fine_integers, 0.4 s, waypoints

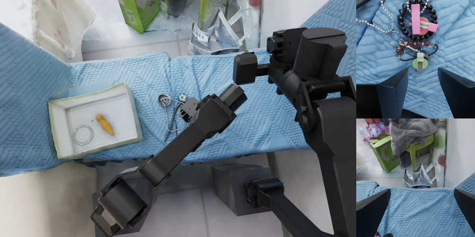R 358 -230 284, 77 -1 -64, -1 -100 0, 86. L 234 -101 44, 4 -7 -100, 60 -80 8, 39. Camera 149 8 776, 16 -3 -99, -15 -99 1
35792,-22960,28373,28412,-73,13280,8595,23426,-10058,4363,29081,9704,313,3859

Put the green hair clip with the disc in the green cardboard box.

35789,-22955,28382,28410,-75,13282,8600,23306,-10168,1544,30105,9675,-189,3705
